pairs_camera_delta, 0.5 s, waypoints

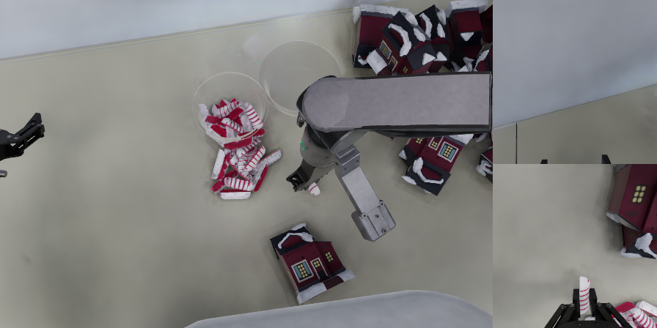R 105 28 848, -1 32 95, -85 49 -17, 11. L -339 -63 730, 9 -59 80, 99 11 -3, 70. Camera 855, 0 -33 -94

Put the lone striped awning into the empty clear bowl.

R: position x=+5 y=-151 z=-1 rotation rx=+3.2 ry=+0.3 rz=+3.3 grip=-7
